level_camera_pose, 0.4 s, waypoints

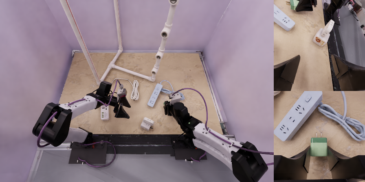R 210 814 335, -21 52 83, 97 -1 25, 41. L -46 752 275, 94 29 -21, -6 -45 -89, 87. Camera 855, 0 88 48, 100 0 0
R553704334479552583597499525041 L488688319594529479494455411087

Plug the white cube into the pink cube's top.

R553704334479552583597499525000 L498694313588525459461488409088
